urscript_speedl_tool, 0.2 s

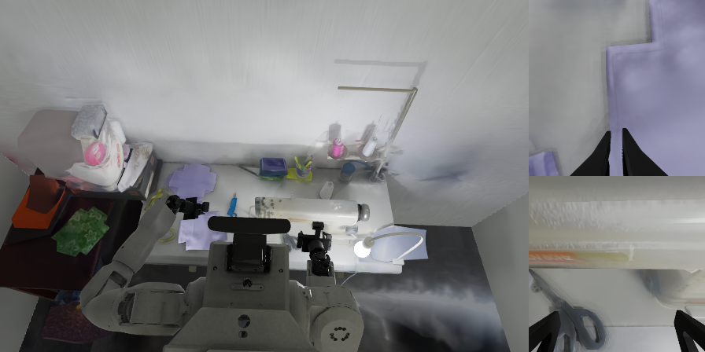R 233 1258 456, 2 62 78, 100 2 -4, 89. L -264 1401 611, 50 85 16, -3 20 -98, 9. Camera 1420, 2 86 50, 100 -2 0

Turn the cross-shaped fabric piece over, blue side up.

speedl(in_tool([0.000, 0.000, 0.000, 0.00, 0.00, 0.00]), a=5) # right
rq_move(4) # right
speedl(in_tool([0.004, 0.027, -0.008, 0.07, -0.02, -0.06]), a=5) # left
rq_move(255) # left
